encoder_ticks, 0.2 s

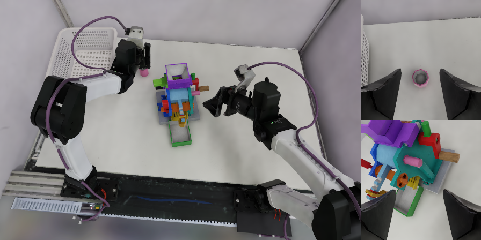R joints 20 64 37 5 -26 15, 298 -109 187, 64 70 -33, 58 -72 -39, 74. L joints -17 107 64 24 -14 -1, 524 190 145, 96 -4 -29, -5 -100 -4, 59. Camera -122 -14 829, 46 2 -89, 7 -100 1
2280,2781,2474,2110,1757,2214,74,1856,3271,2782,2325,1887,2032,59

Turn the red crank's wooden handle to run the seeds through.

2210,2873,2532,2122,1572,2008,68,1889,3161,2746,2183,2073,2134,60
